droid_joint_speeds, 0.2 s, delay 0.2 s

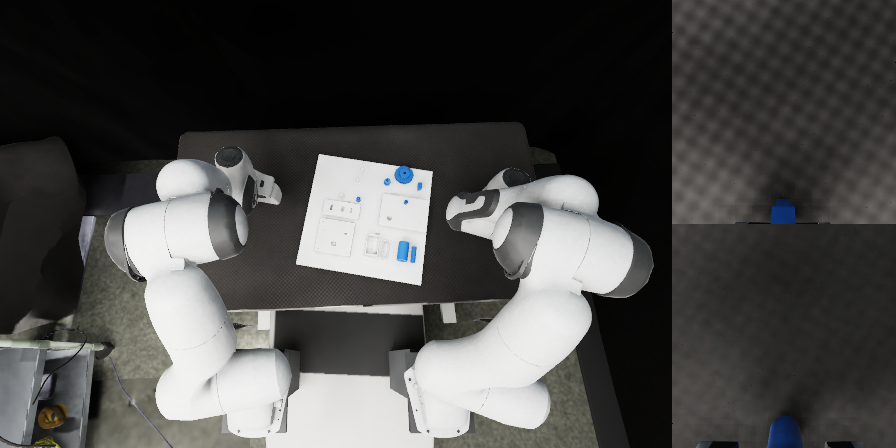R joints -20 27 1 -139 -2 166 38, 455 -404 35, 0 0 -100, -18 -98 0, 35. L joints 10 33 -4 -129 6 162 57, 526 301 23, 0 0 -100, -18 -98 0, 9. Camera 48 29 1173, 32 0 -95, 0 -100 0

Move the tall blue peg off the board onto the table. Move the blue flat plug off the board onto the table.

[-0.01, -0.16, 0.01, -0.04, 0.01, -0.12, 0.00, 0.54, 0.00, 0.00, 0.00, 0.00, 0.00, 0.00, 0.00, 1.00]
